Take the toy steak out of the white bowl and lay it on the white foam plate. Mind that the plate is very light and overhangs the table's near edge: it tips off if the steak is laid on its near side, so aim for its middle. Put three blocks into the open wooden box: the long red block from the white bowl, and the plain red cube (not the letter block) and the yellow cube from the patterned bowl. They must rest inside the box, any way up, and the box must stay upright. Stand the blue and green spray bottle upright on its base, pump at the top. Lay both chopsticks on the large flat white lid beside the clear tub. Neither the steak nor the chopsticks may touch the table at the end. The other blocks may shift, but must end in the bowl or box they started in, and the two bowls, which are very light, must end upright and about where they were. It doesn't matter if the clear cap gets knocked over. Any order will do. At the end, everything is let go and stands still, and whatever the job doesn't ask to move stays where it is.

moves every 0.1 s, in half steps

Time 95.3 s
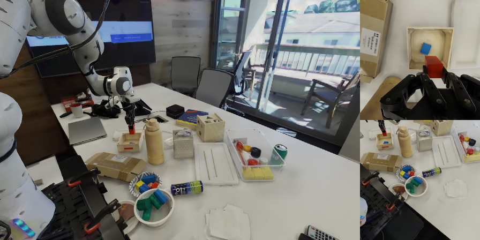C528 R425632478501600498497502600032e405490391

R495490520504494501490
R496488518504494501490
R496488518504494501490
R496490516504496501490
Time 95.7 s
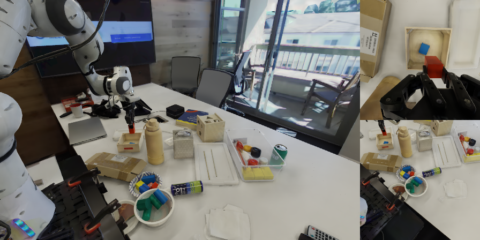C528 R424631479501600498496502600032e405491391

R499492510
R501496504
hold
hold
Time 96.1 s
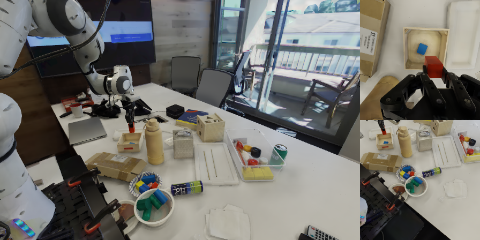C528 R424630480501600499495501600032e405491391

hold
hold
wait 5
R470504490504502499490
R442508482506504497490
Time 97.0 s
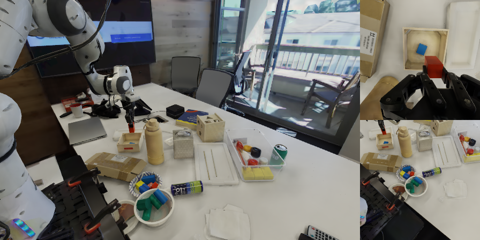C528 R423631480500600500495500600032e405491391

R440508478506504497490
R425506471504506496490
R422500465506506494490
R442494468504506496490
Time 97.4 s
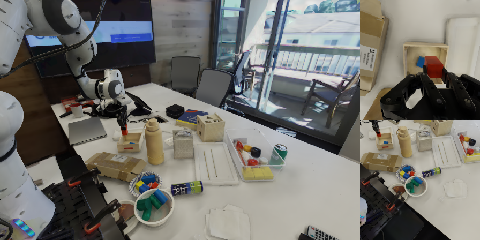C528 R411634478501600503495497600032e401490391

R473502479504506496490
R506510491501506496490
R521528496501506496490
R523544500501506496490
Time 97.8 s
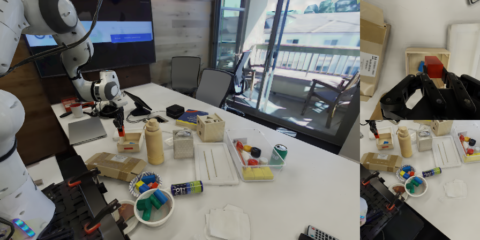C528 R408635477501600504496496600032e399489391

R514562503
R509572506
R509572508
R510568510
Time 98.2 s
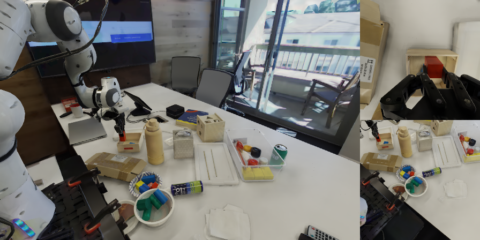C528 R409643476501600504496496600032e399494394

R510560510
R510552510
R510542510
R510534510
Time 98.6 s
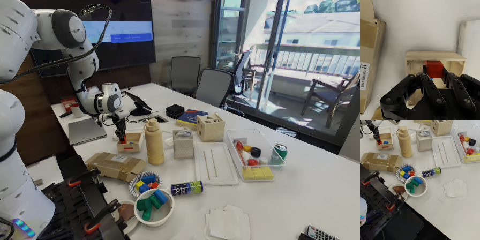C528 R409651475501600504496496600032e399500397

R510522510
R510514510
R510508510
R510506510
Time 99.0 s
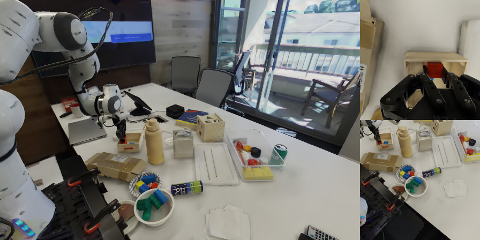C528 R409652476501600504496496600032e400501398

R510506507500504497514
R509508506500502497509
R503506503500502497509
R500504503
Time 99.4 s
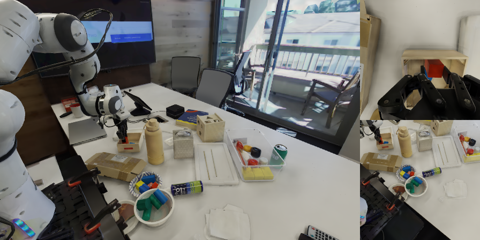C528 R410653477503600504498496600041e399502398

R497502500
hold
hold
hold
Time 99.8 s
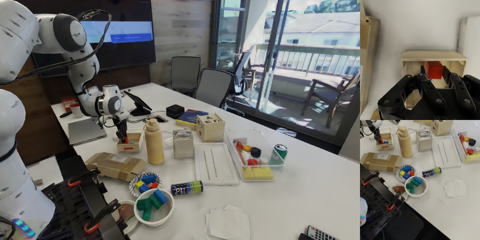C528 R410653477503600504498496600041e398502398

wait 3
R499488499
R499474499
R499456499
R500440497
R499418493
R498402484
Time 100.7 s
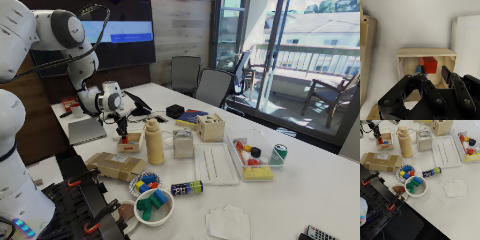C528 R411648480504600507498493600041e398499397

R497420477
R496442473494498503500
R495468470494498503500
R495484470494498503500
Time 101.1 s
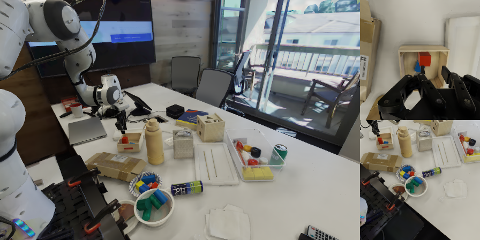C528 R411640480504600507498493600041e398494394

R496490473494498503500
R496488476494498503500
R496486482
R497486489
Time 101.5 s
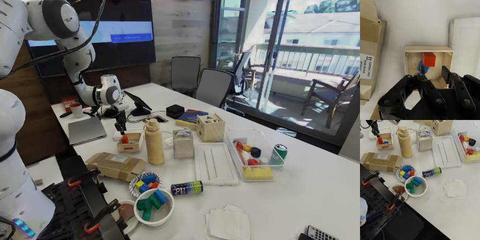C528 R411640477503600505498496600041e398493394

R497490494
R496496499
R494502500
R496504501
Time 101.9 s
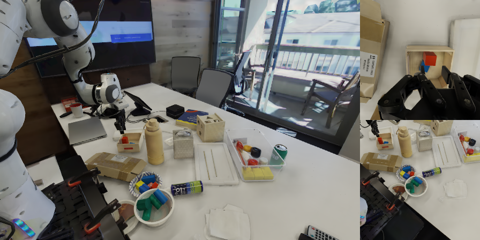C528 R410638476503600504497496600041e399491393

R497506503
R499504504
R501504504
R501504504
R501504504
R501504504
R501504504
R501504504
R501504504
R501504504
R501504504
R501504504
R501502504
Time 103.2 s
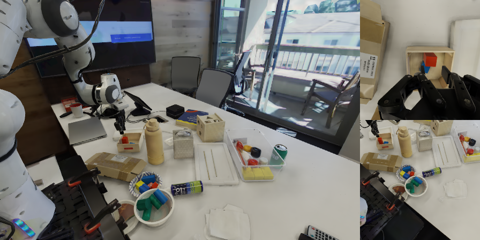C528 R410639476502600504497496600041e399491393

R501502504
hold
hold
hold
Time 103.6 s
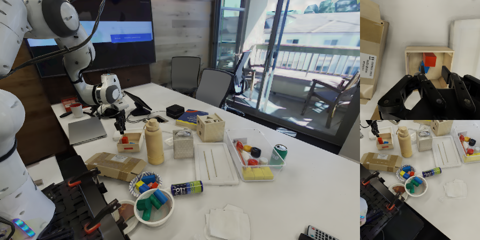C528 R410639477502600504498496600041e399491393

hold
R504470462500506500500
R508440424500512500500
R516428398500516500500
R522422384499516499500
R526424380499518499500
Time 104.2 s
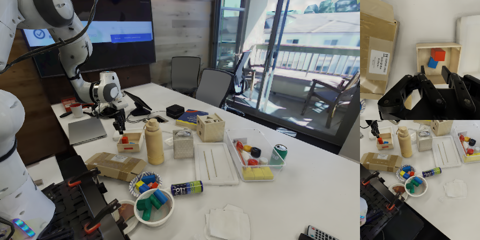C528 R412634469502600503502497600041e399485389

R519438401500514500500
R522446401500516500500
R525452401500516500500
R530452395500516500500
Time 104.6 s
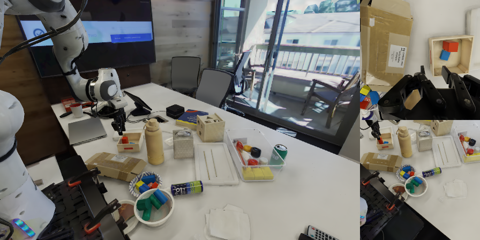C528 R417628455502600502509498600041e400476380

R526458411501514499500
R529458411501514499500
R532460408503514500500
R536460401503514500500
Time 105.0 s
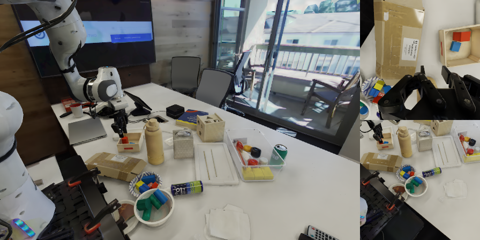C528 R422625444502600501515498599041e401471374

R529464413503512500500
R533464412503512500500
R533466412501512501500
R540468405500512500500
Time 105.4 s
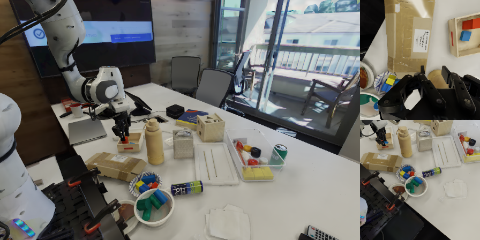C528 R428623433501600501521499598041e403467368

R532470419501510499500
R535474419503510500500
R536478418503510500500
R543480411503510500500
